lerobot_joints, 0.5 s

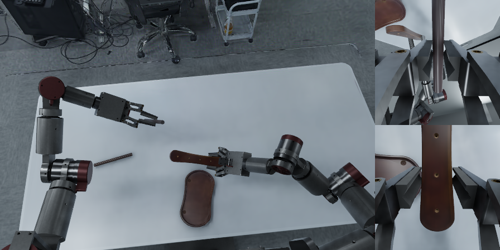R joints 136 -78 -118 -101 40 91 -22, 361 -47 156, 35 52 -78, 94 -24 26, 39. L joints 15 79 -88 -45 -69 104 -93, 488 164 315, -13 -82 -56, 88 -36 31, 14. Camera 33 55 1239, 42 -2 -91, -9 -100 -2
{"right_j1.pos": 135.9, "right_j2.pos": -78.3, "right_j3.pos": -117.6, "right_j4.pos": -100.8, "right_j5.pos": 39.8, "right_j6.pos": 90.9, "right_j7.pos": -21.6, "right_grip.pos": 48, "left_j1.pos": 14.6, "left_j2.pos": 79.3, "left_j3.pos": -88.3, "left_j4.pos": -44.5, "left_j5.pos": -68.5, "left_j6.pos": 104.4, "left_j7.pos": -93.4, "left_grip.pos": 16}

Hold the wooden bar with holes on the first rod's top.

{"right_j1.pos": 138.7, "right_j2.pos": -81.9, "right_j3.pos": -116.9, "right_j4.pos": -97.3, "right_j5.pos": 40.7, "right_j6.pos": 75.8, "right_j7.pos": -49.7, "right_grip.pos": 0, "left_j1.pos": 14.6, "left_j2.pos": 79.3, "left_j3.pos": -88.3, "left_j4.pos": -44.5, "left_j5.pos": -68.5, "left_j6.pos": 104.4, "left_j7.pos": -93.4, "left_grip.pos": 0}
